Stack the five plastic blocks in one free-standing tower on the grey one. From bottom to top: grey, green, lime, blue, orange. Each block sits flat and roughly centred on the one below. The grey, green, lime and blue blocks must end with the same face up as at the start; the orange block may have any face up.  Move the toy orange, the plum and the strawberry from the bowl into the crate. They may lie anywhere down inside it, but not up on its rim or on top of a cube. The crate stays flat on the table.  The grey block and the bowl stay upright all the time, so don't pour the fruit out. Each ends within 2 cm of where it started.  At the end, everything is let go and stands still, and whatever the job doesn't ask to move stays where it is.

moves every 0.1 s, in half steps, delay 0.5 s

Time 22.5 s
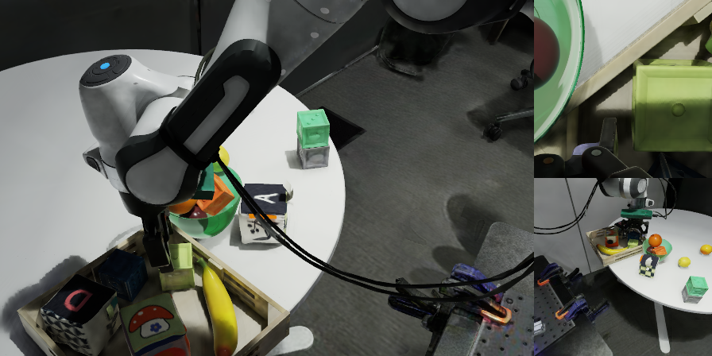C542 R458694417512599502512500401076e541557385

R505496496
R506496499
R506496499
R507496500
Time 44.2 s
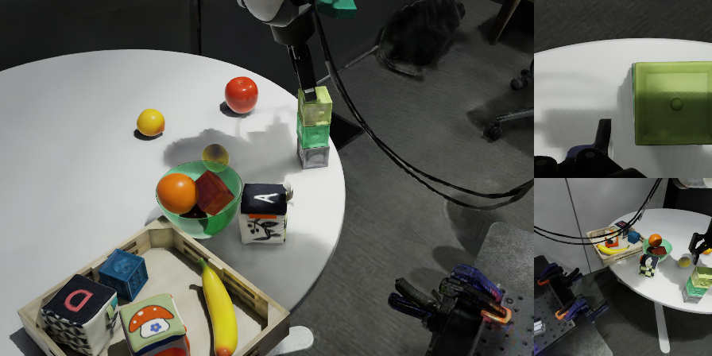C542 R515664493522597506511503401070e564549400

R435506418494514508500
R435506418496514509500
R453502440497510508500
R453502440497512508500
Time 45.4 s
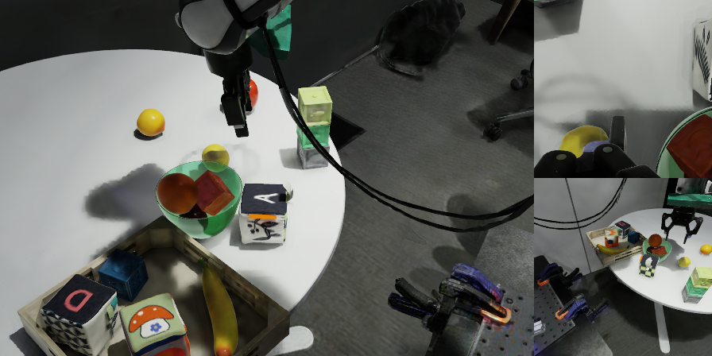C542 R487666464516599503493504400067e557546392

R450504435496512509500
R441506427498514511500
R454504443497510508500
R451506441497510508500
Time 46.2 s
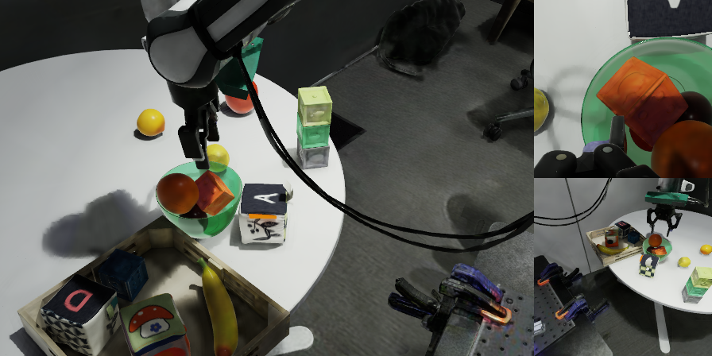C542 R472670448511599502482504402067e552546387

R442518442496512509500
R432520436496514509500
R445516449494512508500
R442520447496510507500
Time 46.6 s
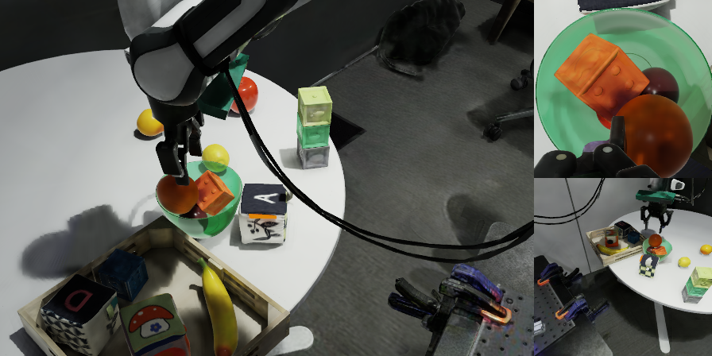C542 R465671439509600502477504403067e550546384

R436522448494512508500
R426526441496514509500
R439522455496510507500
R440534453496512507500
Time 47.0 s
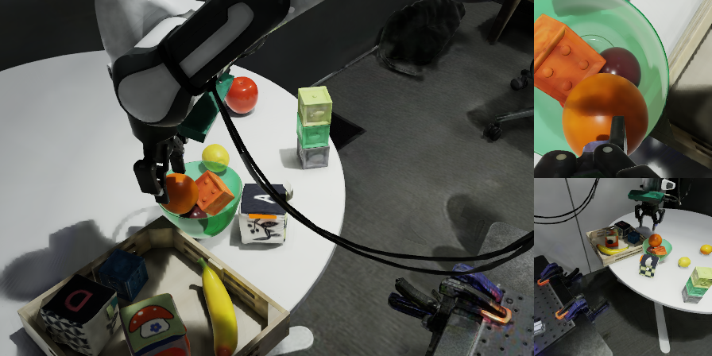C542 R458673430507600502473504404067e547548382

R441540456496514509500
R441546458496514509500
R448544463496512507500
R460542473497508505500
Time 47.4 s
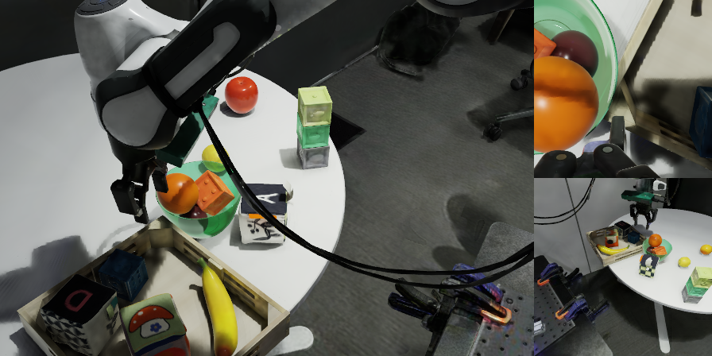C542 R451676422505600502468504405067e543550380

R468540483497506505500
R477536492497504505500
R481532497496504502500
R482526498
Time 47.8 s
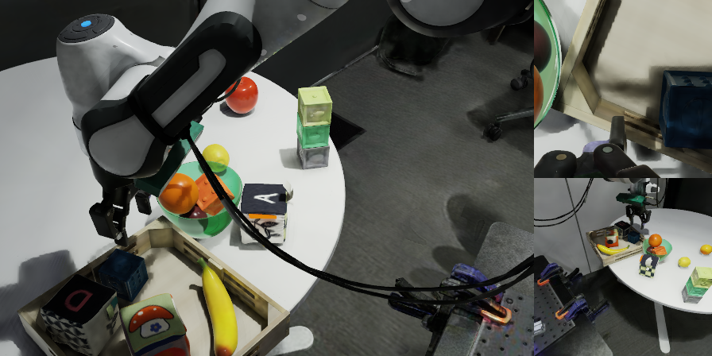C542 R445681416502600502463503407067e540553378

R482524498
R481522497
R482522495
R483520496
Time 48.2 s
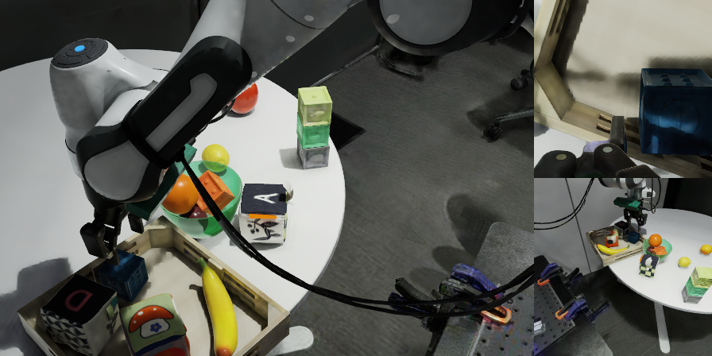C542 R443687413501600502461502408067e537556378

R484516499
R484510502
R484506502
R486504503
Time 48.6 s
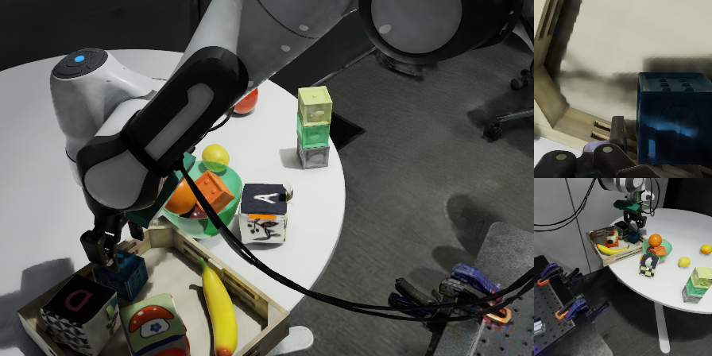C542 R442690412502600501461502408067e536558379

R486504503
R487504501
R493504500
R496502499
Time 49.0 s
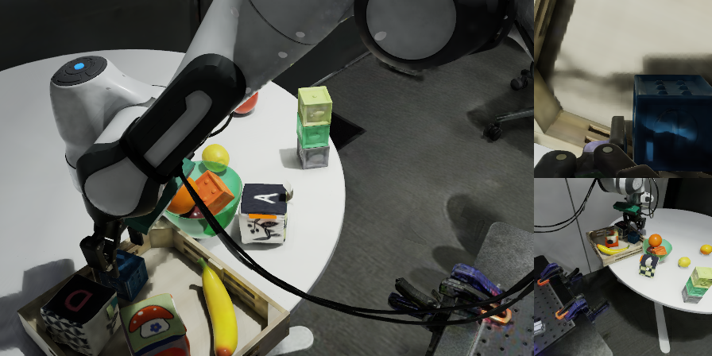C542 R442691412502600501461502408067e535560379

hold
hold
hold
hold
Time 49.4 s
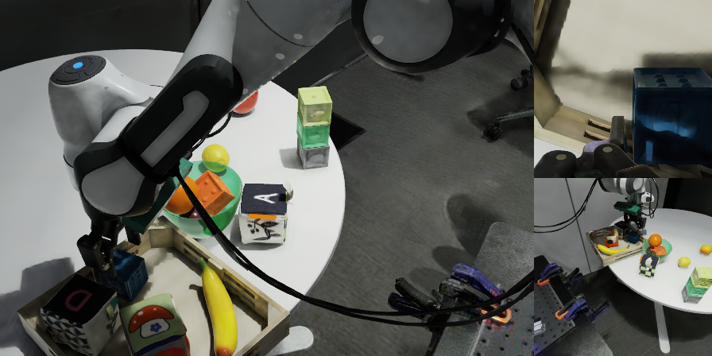C542 R441692412501600501460501408067e535560379

hold
hold
hold
hold
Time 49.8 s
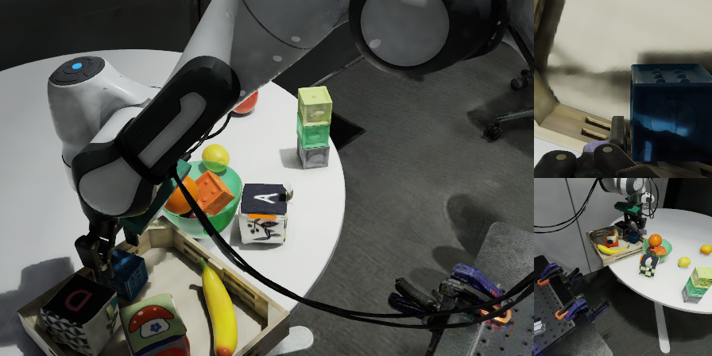C542 R440692412501600500460501409067e535561379

hold
hold
hold
hold
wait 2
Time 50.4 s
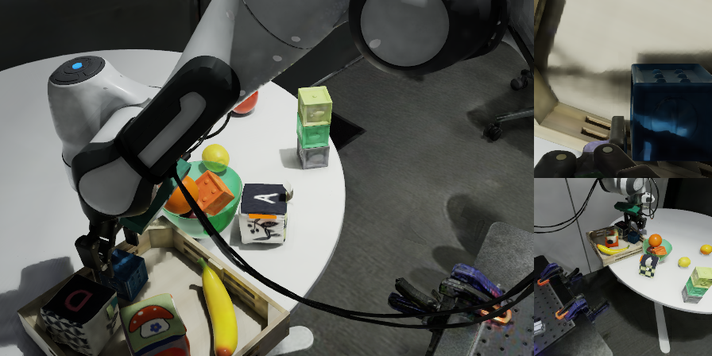C542 R440692412500600500460501408067e534561379

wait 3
R499508502
R493518503
R492528504
R492536504
R492542504
R491542503
R488532504502498504493
R484524506501498506493
R482516505501498506494
R483510508
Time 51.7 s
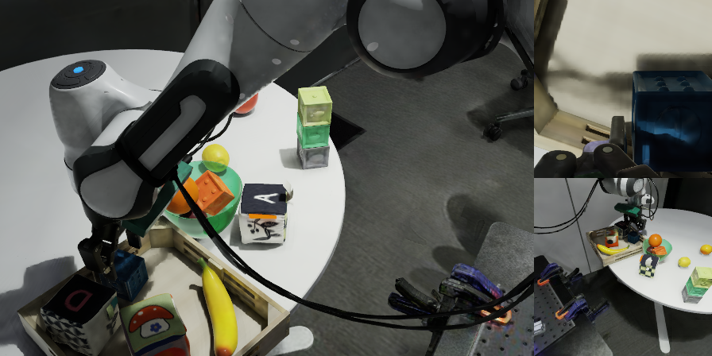C542 R441695412502600500460501408067e534562379

R484510506
R484510506
R487510506
R491508503
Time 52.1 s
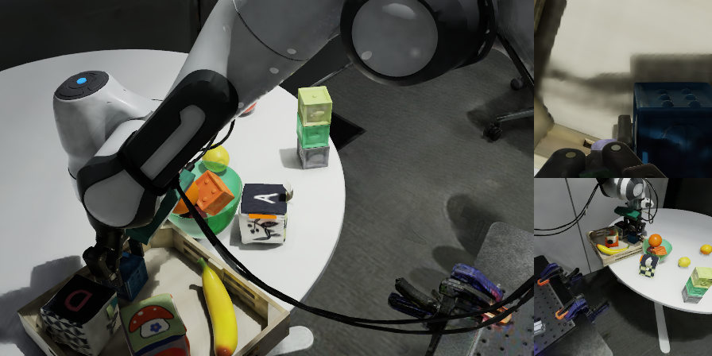C542 R442698412502600499461500408060e533564379

R493506503
hold
hold
hold
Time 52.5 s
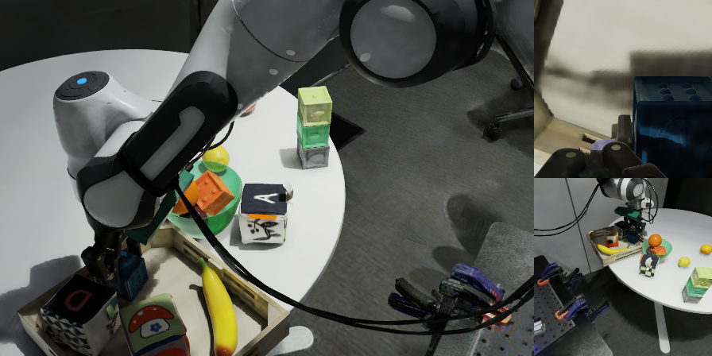C542 R441698412501600500461500408060e533565380

R503496499
R503498499
R504498498501500498460
R504498498501500498460
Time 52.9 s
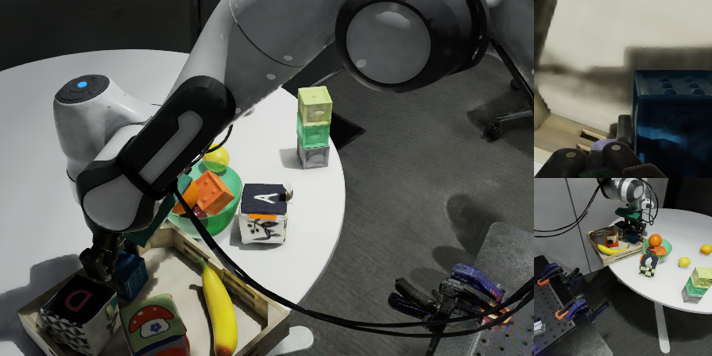C542 R440699413500600500461500408060e532566380

R504498498501500498460
R504498498501500498460
R504498498501500498460
R504498498501500498460
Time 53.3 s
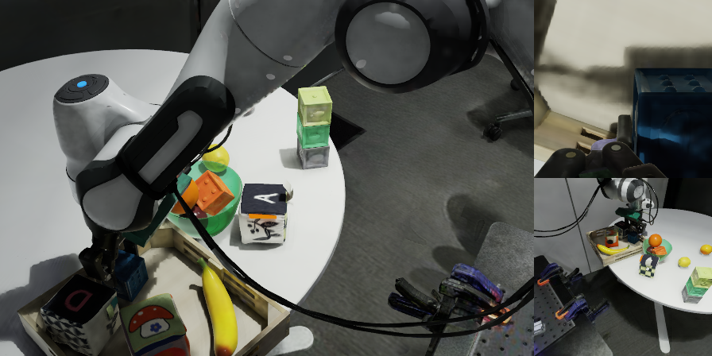C542 R439699413500600500461500408058e532566380

R504498498
R504498498
R504498498
R504498498
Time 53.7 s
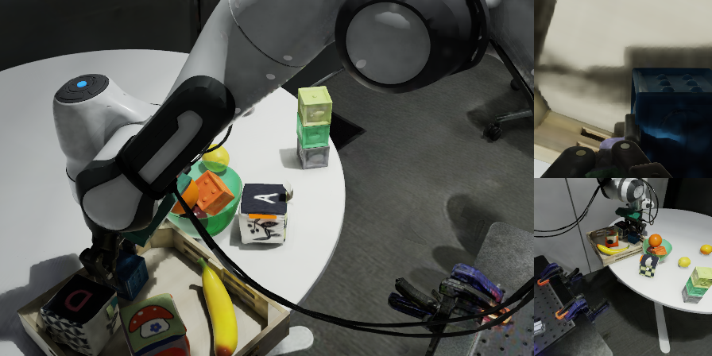C542 R439699413500600500461500408052e532566380

R518482491
R533466483
R537440481
R537414481
R539380492500494500490
R545358501500488500490
R565358524499482497490
R583366545498480496490
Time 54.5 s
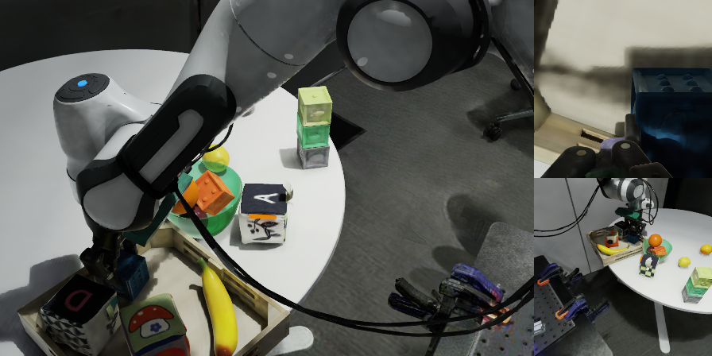C542 R441698412500600500461500408052e534563379

R593398555498482496490
R594426558497484498490
R589450550497486498490
R585464545494486498490
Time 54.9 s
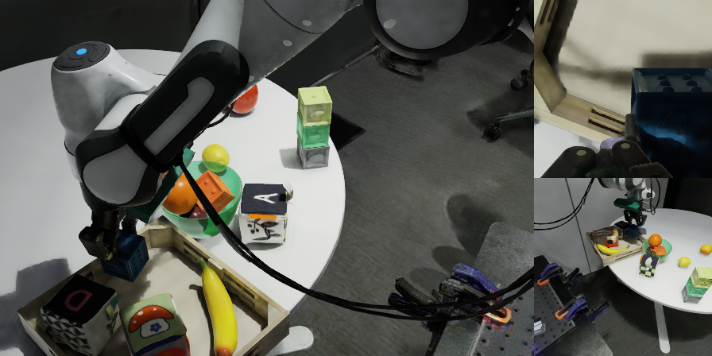C542 R442681414499600502466501406052e539554378

R582468543494488498490
R579468543496488499490
R580468546496488499490
R579468548496488499490
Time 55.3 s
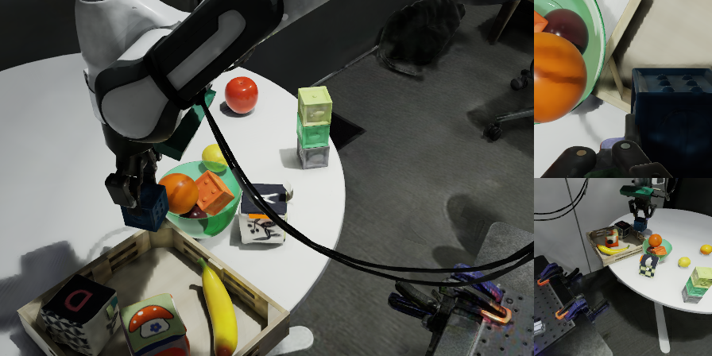C542 R453668426500600503474503403052e548545379

R577468547496488499490
R579468548496488499490
R578468549496488499490
R576468548497488501490
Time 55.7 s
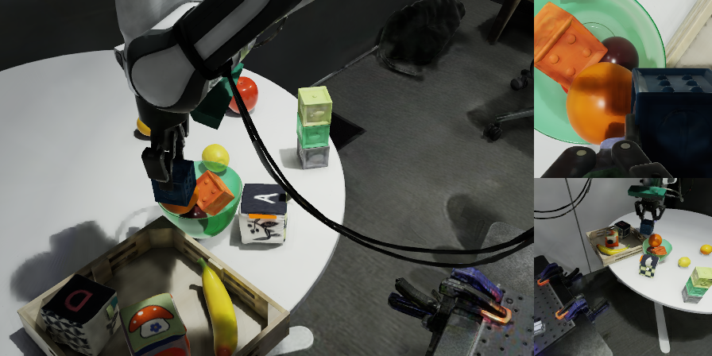C542 R463666436500600502480502402052e554541382

R576468548497488501490
R576468548497488501490
R576468548496488499490
R577468551497488498490
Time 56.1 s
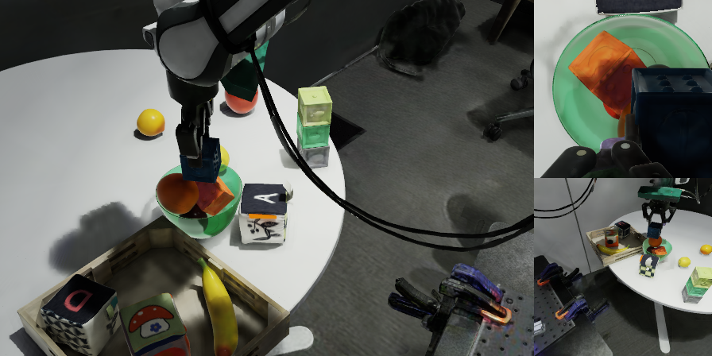C542 R473663446500600502487502401052e559539384

R577468551498488499490
R573470553497488501490
R570470554497488501490
R570468554497488501490
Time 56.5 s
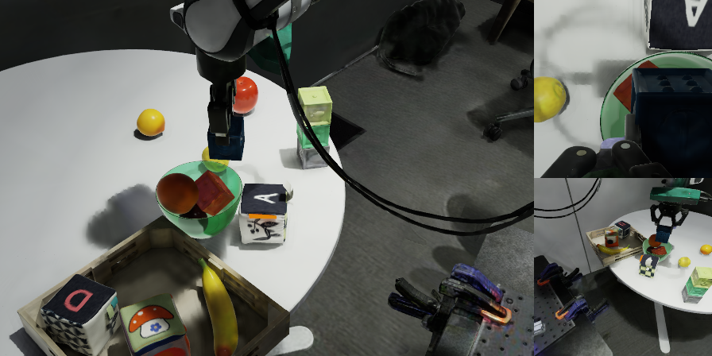C542 R483660456500600502493502400052e563537386

R568468557497488501490
R565468558497488501490
R563468561497490501490
R562470563496490502490
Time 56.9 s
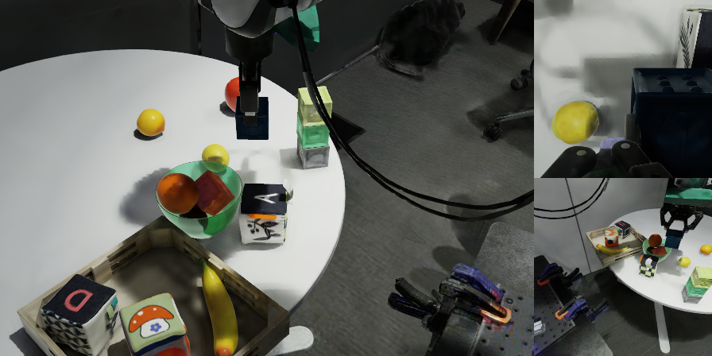C542 R494657466500600502499502400052e567536388

R558476568496490502490
R552484566496490502490
R543492565494490501490
R533500555494492501490
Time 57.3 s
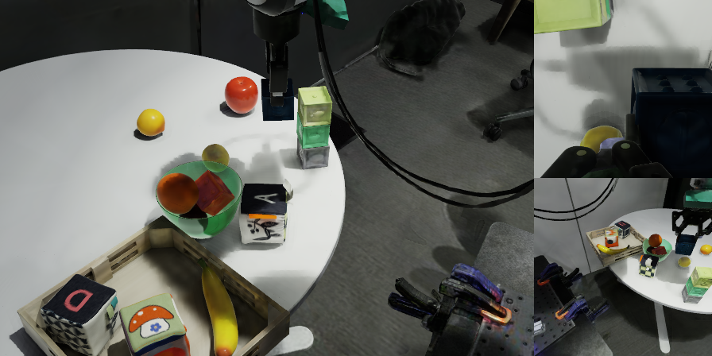C542 R505655476501600502505502400052e571536390

R515504539496494502490
R510512528496496502490
R507518519496496502490
R508518517
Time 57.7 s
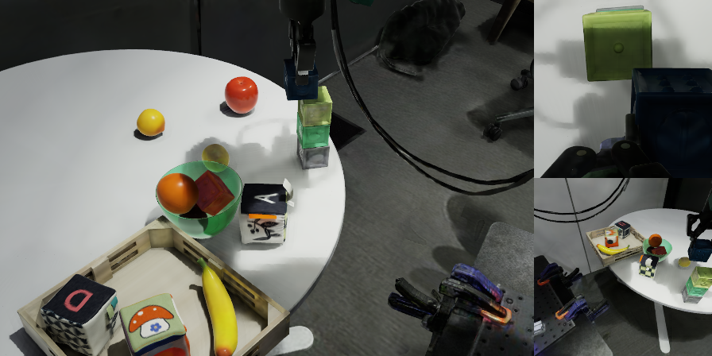C542 R514651486501600502511502401052e574537392

R509518516496496502490
R508516517
R508514517
R506512516499498502490
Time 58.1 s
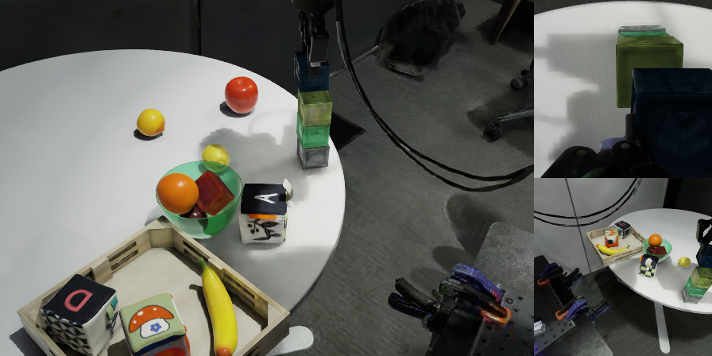C542 R518653491501600502514502401052e574539395

R506512516
R503510514
R501506513
R499502512
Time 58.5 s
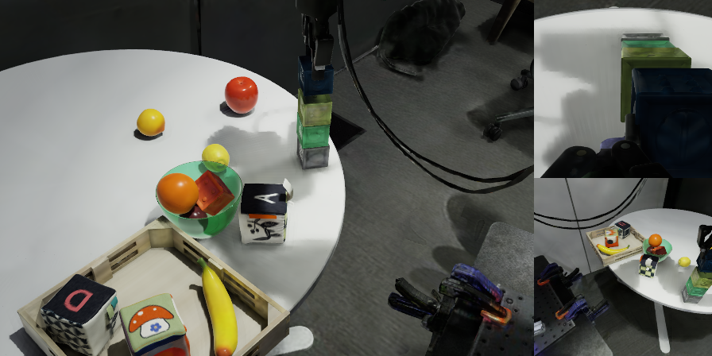C542 R520655493501600501515500401052e574540397

R497500512
R496500509
R496500509
R497502505
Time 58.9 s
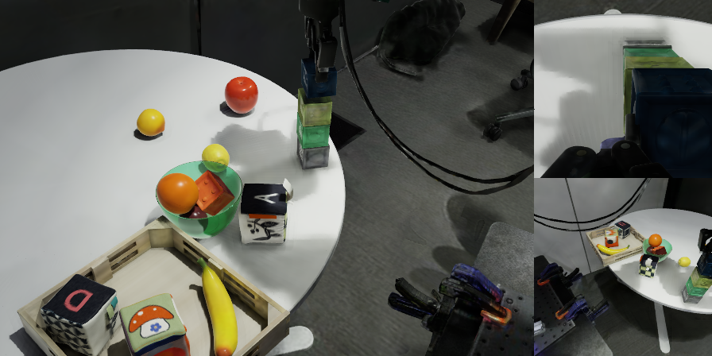C542 R521657493502600500516500401052e574541398

R496502502
hold
hold
hold
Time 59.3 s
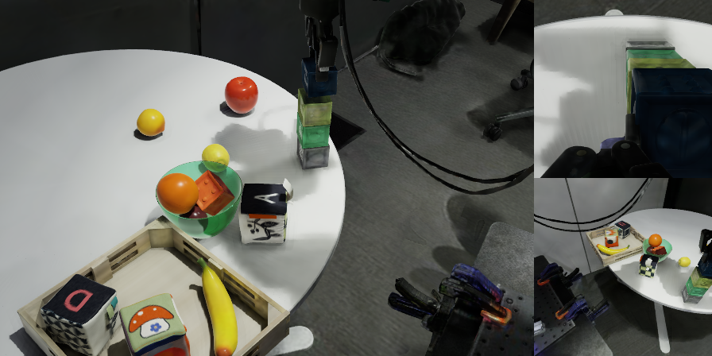C542 R521657494501600500516500401052e574541399

hold
R497504501
R495510504
R493516503
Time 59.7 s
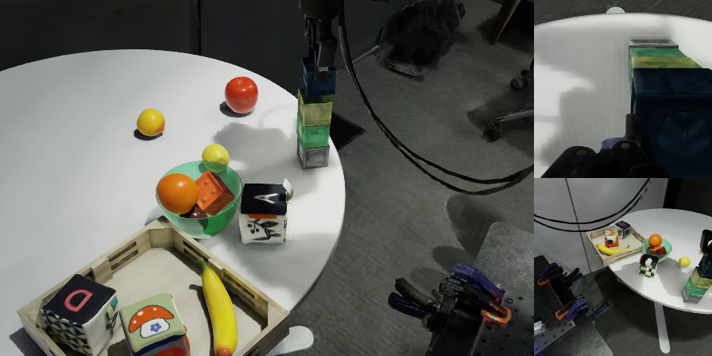C542 R521657495500600500516500401052e574542399

R494520501
R496516499
R497510498
R497504498
hold
R497498498
R497498498
R497498498500498500536
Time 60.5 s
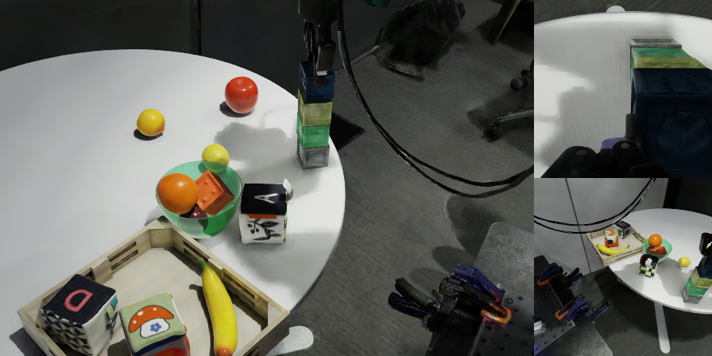C542 R521660495500600500516500401052e574543400

R497500498500498500536
R498500499500498500536
R501500498500500500528
R503500499500500500518
R503500499500500500509
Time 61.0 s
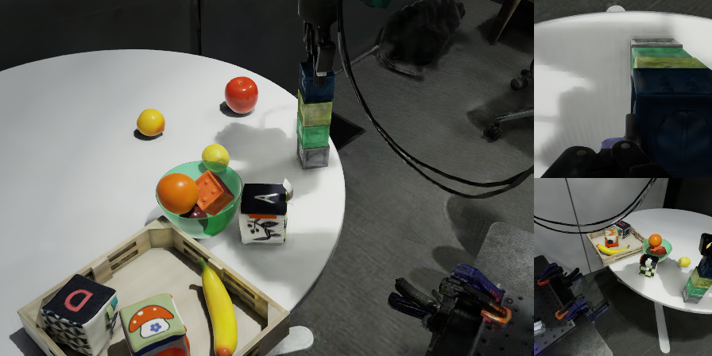C542 R520660495500600500516500401052e574543400

hold
hold
hold
hold
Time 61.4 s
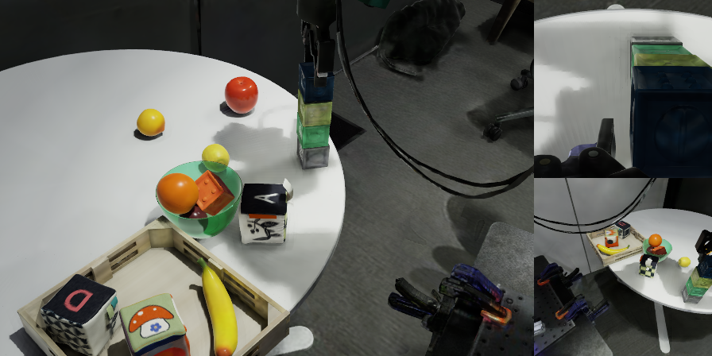C542 R520660495500600500517500401088e574543400

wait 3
R504482493
R509464487
R489444476497500501500
R472430462494500501500
R446444447490500501500
R427464440487502501500
R415484441487504501500
R436496455491504499500
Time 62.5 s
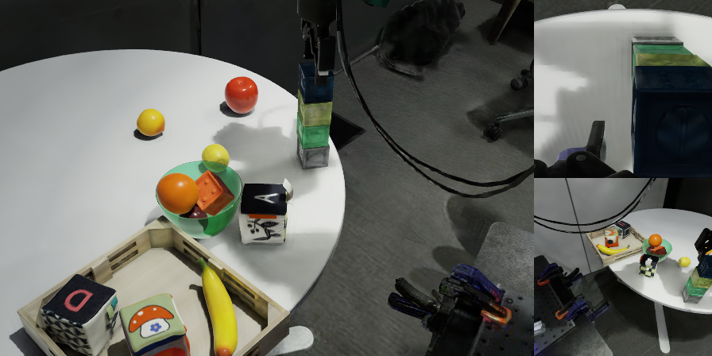C542 R520658496500600501517501401088e574542399

R440506457491506499500
R438514456491506499500
R427518451489506498500
R440516460491506499500
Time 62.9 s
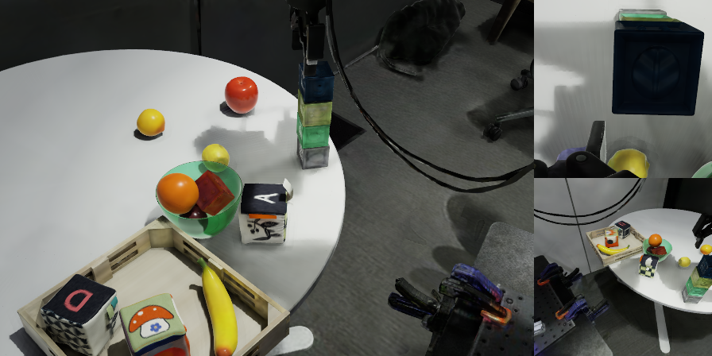C542 R511651489498600497518498402088e573540397

R434516458489506498500
R433516456489508498500
R425518450488508499500
R440516460491506499500
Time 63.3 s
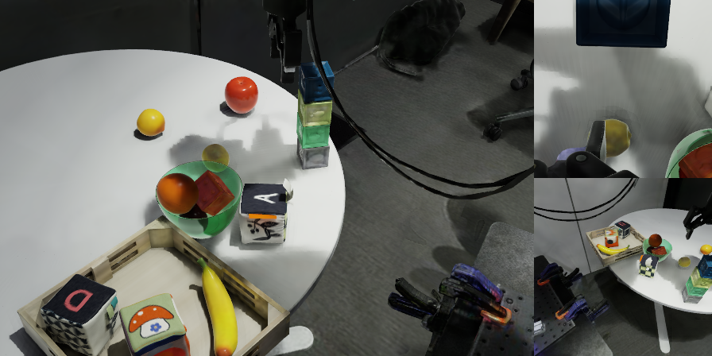C542 R502652482497600494519495402088e570541396

R437516458491506499500
R433518456489506498500
R425518450488506499500
R438516459489506498500
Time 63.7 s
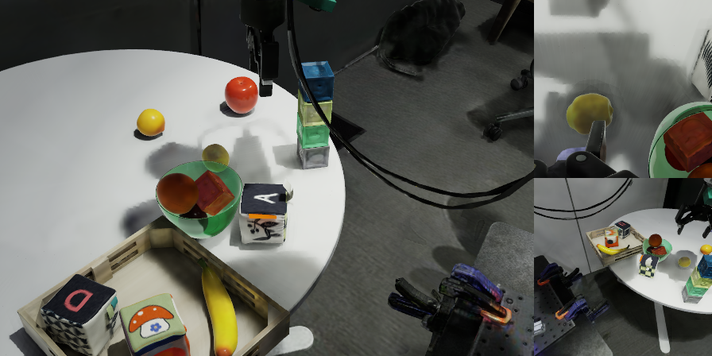C542 R492654475496600491518492402088e567543396

R437520458489506498500
R435524457489508498500
R427528451489508498500
R439524462492506497500
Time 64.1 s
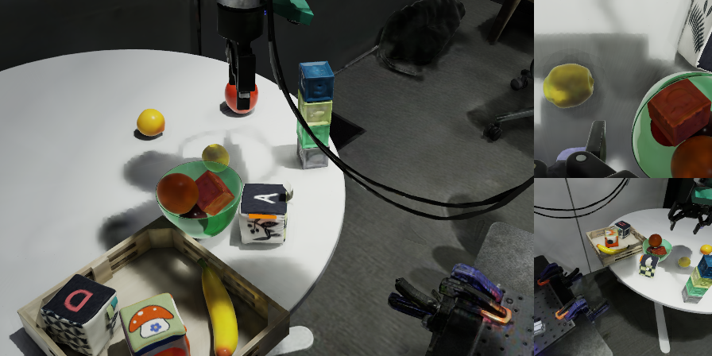C542 R483657468495599488518489402088e563545396

R441532458489506498500
R444538458489506498500
R445542456488506499500
R451540462489506498500
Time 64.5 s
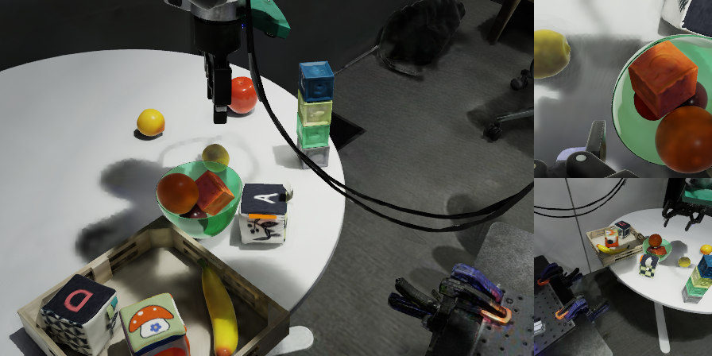C542 R474660462494599484518485403088e559549396

R461540469492506497500
R472538477495506497500
R481534482497506498500
R483530486498506499500
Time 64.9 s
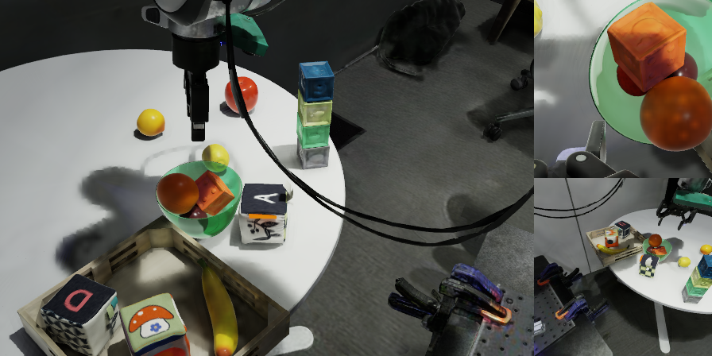C542 R466665455494598480518482403088e555552397

R483526489498506499500
R483522489498506499500
R486520488499506497500
R486520488499506497500
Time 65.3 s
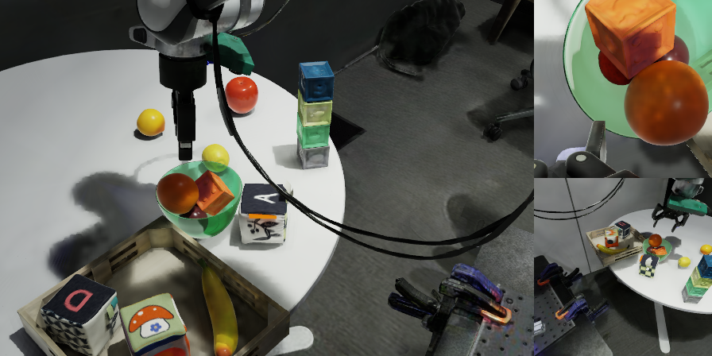C542 R462671451494597478518479404088e553556398

R486520488501506498500
R487516491501506498500
R489512495501506498500
R493508496499506497500
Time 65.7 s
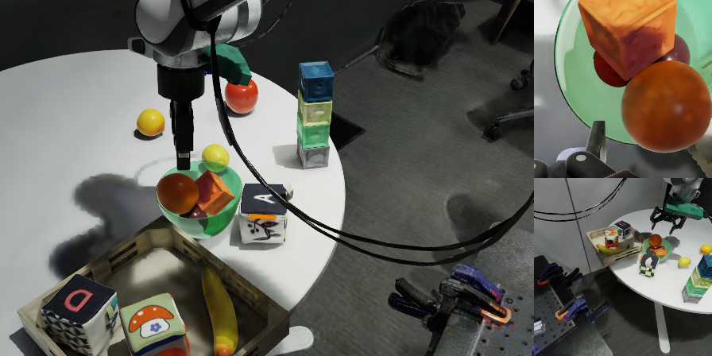C542 R461674450494597477518478404088e552558398

R495506497499506497500
R494504498499506497500
R494504498499506497500
R494504498
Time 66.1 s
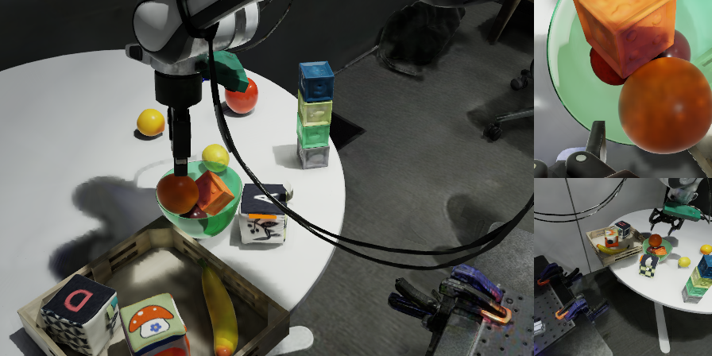C542 R460676449494597477518479404088e551559398

R496504499
hold
hold
hold
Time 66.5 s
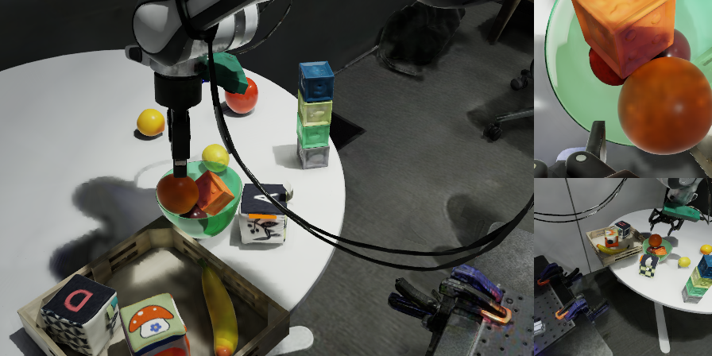C542 R460676448494597477516478404088e551559398

R504498501
R504498501
R506498499
R504498501
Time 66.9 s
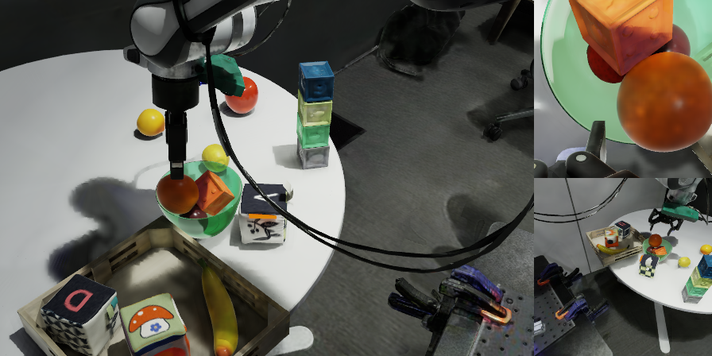C542 R459677448494597477515478404088e550560398

hold
hold
hold
hold
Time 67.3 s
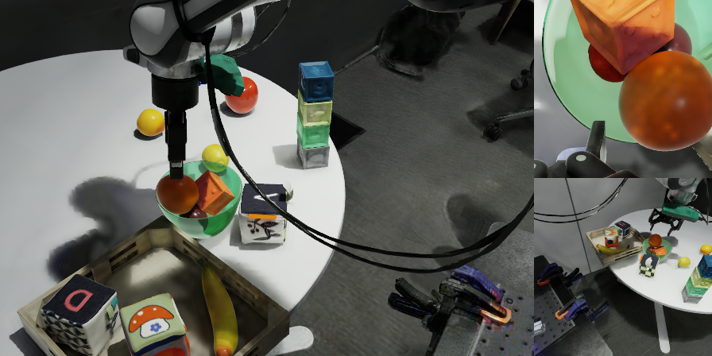C542 R459677448494597477515478404088e550560398

R498508499
R496518499
R495528497
R493536496
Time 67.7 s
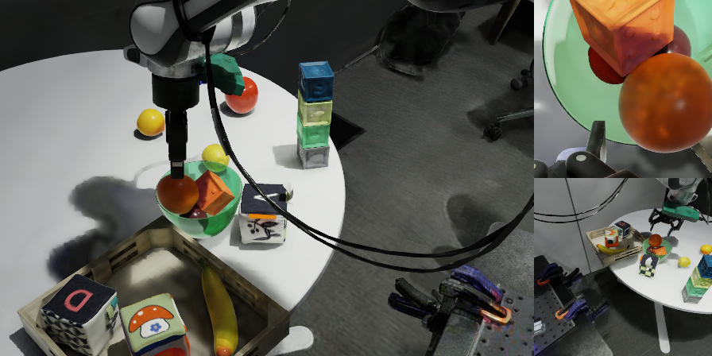C542 R459677448495597477515478404088e550560398

R492540497
R490542501
R489542502505502503500
R489542502505502503500
R492540502505502503500
R493540500
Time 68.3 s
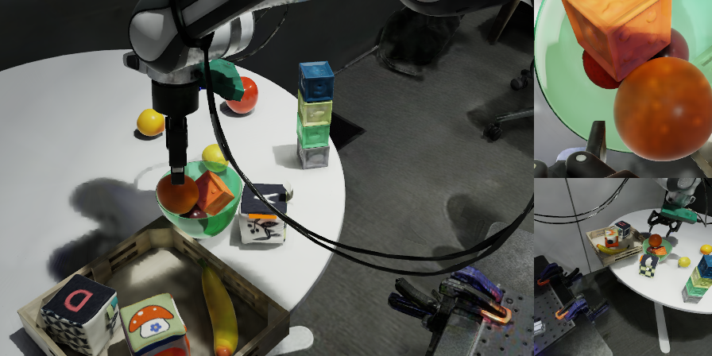C542 R460680447496597476515477404088e549561399

R497538498
R498536496
R499528497
R500518500
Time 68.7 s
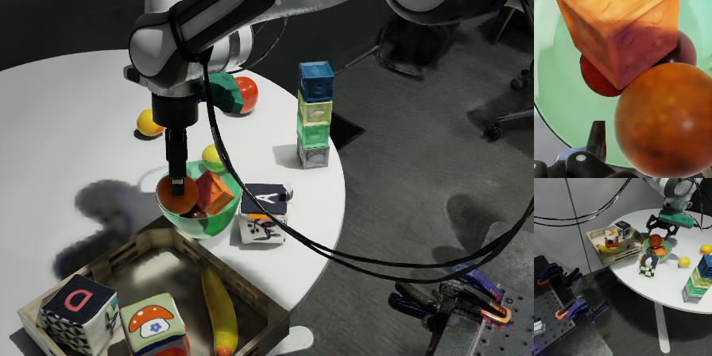C542 R459685446496597476515477404088e548564399

R502510501
R501506503
R501506503
R501506503
